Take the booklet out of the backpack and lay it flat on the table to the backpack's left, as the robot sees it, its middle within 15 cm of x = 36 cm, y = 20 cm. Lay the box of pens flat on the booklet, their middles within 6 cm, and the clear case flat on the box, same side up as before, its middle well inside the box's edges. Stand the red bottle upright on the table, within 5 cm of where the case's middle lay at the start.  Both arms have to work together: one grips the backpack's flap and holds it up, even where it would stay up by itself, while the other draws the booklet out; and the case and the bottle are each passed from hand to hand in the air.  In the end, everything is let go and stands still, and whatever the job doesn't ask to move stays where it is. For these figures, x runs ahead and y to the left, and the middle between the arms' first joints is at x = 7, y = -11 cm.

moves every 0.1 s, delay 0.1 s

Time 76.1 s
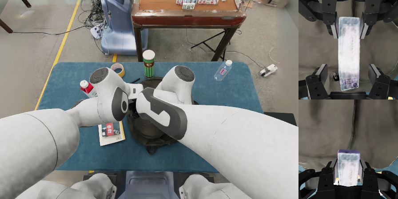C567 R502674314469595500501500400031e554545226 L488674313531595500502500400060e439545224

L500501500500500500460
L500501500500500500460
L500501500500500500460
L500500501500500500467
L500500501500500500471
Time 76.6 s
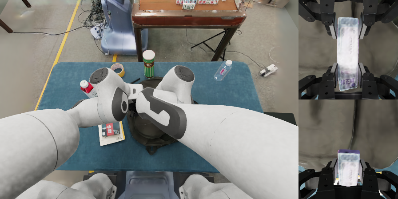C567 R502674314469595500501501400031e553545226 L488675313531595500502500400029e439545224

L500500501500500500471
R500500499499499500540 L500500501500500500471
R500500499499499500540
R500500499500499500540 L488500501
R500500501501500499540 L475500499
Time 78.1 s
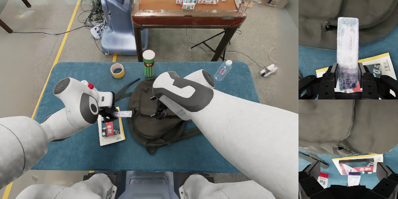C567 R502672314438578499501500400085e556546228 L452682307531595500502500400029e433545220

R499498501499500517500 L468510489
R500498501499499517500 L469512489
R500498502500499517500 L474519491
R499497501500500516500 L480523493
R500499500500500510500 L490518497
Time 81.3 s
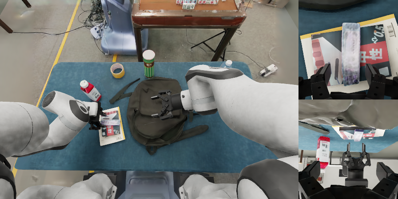C567 R501670314411545499502500400085e557548240 L434693305532595503506501400062e431546234

L483483513505487492524
L484487515506485491515
L484490516506485491507
L483489516506485491500
L482489517506484491500
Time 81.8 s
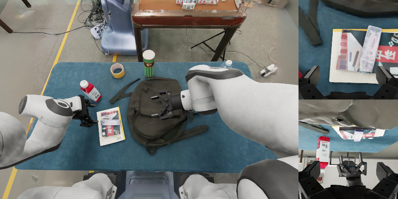C567 R501670314411545499502500400085e557548240 L425686313543587522534507406085e428545227

L483490516506484491500
L483492515507485491500
L482493516507485491500
L481495517506484491500
L482496517506484492500
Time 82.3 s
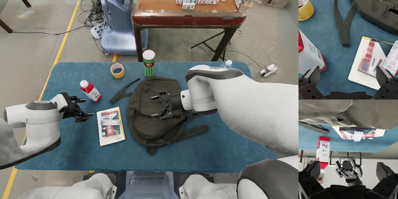C567 R501670314411545499502500400085e557548240 L417681321547576544562508422085e426546228

L482497517506485492500
L482498516506485492500
L488500510504491495500
L490500509504493496500
L490498509503491495500
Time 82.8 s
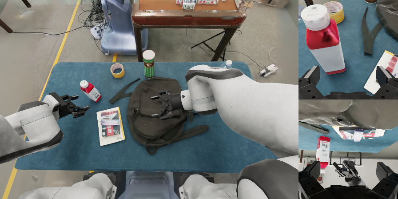C567 R501670314411545499502500400085e557548240 L411679327545566560578504437085e425546232

L487499510503491496500
L491501507502494498500
L493501506502495498500
L492500505502495498500
L492500505503495498500
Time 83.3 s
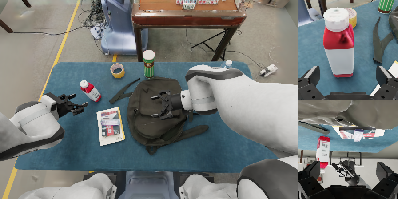C567 R501670314411545499502500400085e557548240 L406678331541561568585501448085e424547234

L492500505502495498500
L493501505502495497500
L495501504501497498500
L497502502
L498502501
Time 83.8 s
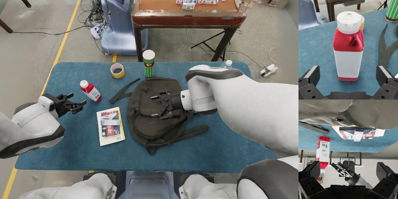C567 R501670314411545499502500400085e557548240 L404678332539557572588499453085e424547236

L498501501
L498501501
hold
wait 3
L504504508
L509508516
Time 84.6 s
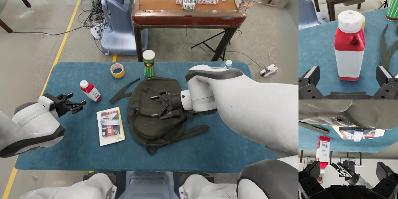C567 R501670314411545499502500400085e557548240 L404678333538557572589499454085e424548238

L513511521500501501500
L511510519
L507506514
L504503507500501500500
L505503506
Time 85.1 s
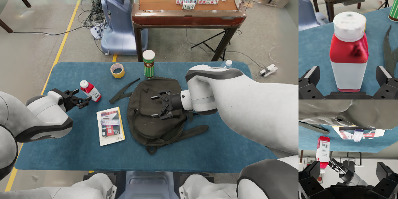C567 R501670314411545499502500400085e557548240 L409682341539558572588500452085e426550246

L504503506
L505503507
L505503507
L503502507
L503503506
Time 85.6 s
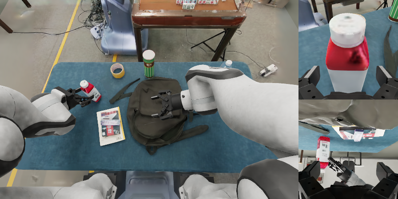C567 R501670314411545499502500400085e557548240 L411684344539558572588500452085e426551249

L504503506
L503502504
hold
hold
hold
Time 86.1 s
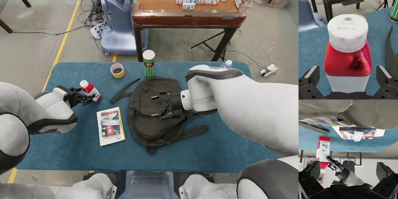C567 R501670314411545499502500400085e557548240 L412685346539558572588500452085e427552251

hold
L500500499500501500460
L500500500500501500460
L500500500500500499460
L501500500500500499460
L500500500500500500460
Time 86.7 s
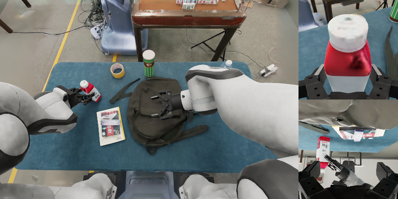C567 R501670314411545499502500400085e557548240 L412685346540558571588500452056e427552250

L500500500500500500460
L502488499500501500460
L503476498500502500460
L512465494500505500460
L519463490501509500460
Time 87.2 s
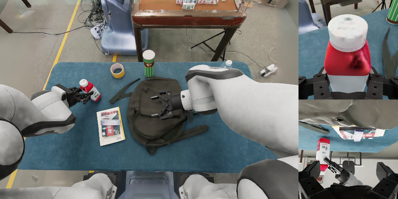C567 R501670314411545499502500400085e557548240 L413677345542558570586501448048e427550245

L527473485500512499490
L526479486500512499490
L527481486500513499490
L528481487500513499490
L529482486500513499490
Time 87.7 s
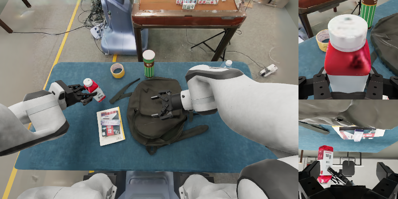C567 R501670314411545499502500400085e557548240 L427667338557558558571500430048e427546230

L529484486500513499490
L530486486500513499490
L530488486500512500490
L531491486500512500490
L533492486499513499490
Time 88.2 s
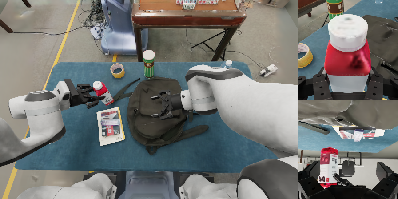C567 R501670314411545499502500400085e557548240 L443662330569558543553501415048e427545222

L531493487499513499490
L530493488500512500490
L531492488500512499490
L532493486500512499490
L531493487500512499490
